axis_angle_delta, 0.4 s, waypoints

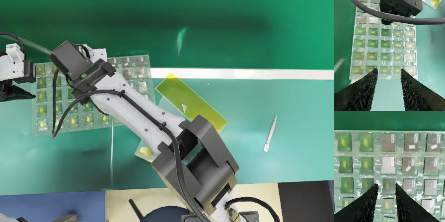R 381 88 26, 34 6 -94, 11 -99 -2, 32. L 357 243 88, -1 -58 -82, -99 -9 8, 42. Camera 131 -2 712, 26 -13 -96, -4 -99 12

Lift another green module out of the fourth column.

right position: -0.3 -0.4 -1.5; rotation: -0.83 0.55 0.00 2.0; gripper: 3.1
left position: 0.0 0.0 0.0; gripper: 4.4
